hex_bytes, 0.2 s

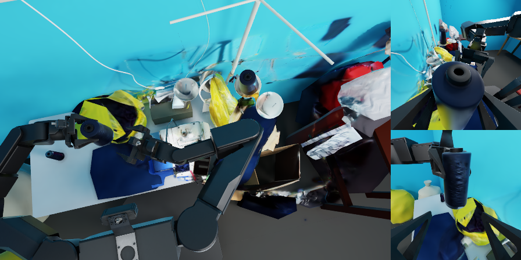R -267 860 180, -94 19 30, 30 -3 95, 99. L -362 807 207, 94 30 14, 14 1 -99, 68. Camera 1192, 1 97 25, 100 -1 0

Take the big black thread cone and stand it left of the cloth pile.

76C7CD63294962E6C30006788DB64E938802797BAA
